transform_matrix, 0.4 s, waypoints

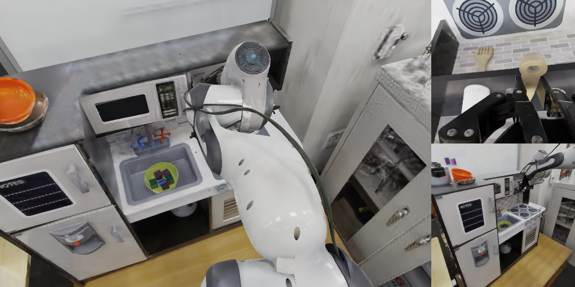R 838 -294 228, 56 -11 -82, 20 98 0, 20. Camera 224 -4 867, 57 -23 -79, -38 -92 -1
matrix: -0.803 0.202 0.561 0.838 0.168 0.979 -0.112 -0.294 -0.572 0.004 -0.820 0.228; gripper: 0.020

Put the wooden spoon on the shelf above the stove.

matrix: -0.804 0.203 0.558 0.837 0.168 0.979 -0.114 -0.294 -0.570 0.002 -0.822 0.228; gripper: 0.034
